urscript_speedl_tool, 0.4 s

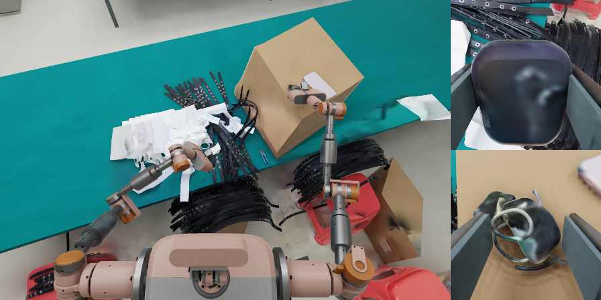R 370 1026 878, -8 58 81, 99 -1 10, 42. L -55 1171 560, 42 88 24, 54 -3 -84, 48. Camera 1419, 1 88 47, 100 -2 0

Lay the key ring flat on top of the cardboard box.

speedl(in_tool([-0.022, 0.009, 0.023, 0.00, 0.01, -0.01]), a=5) # right
rq_move(151) # right
speedl(in_tool([0.221, 0.067, 0.029, -0.11, 0.16, 0.29]), a=5) # left
rq_move(247) # left
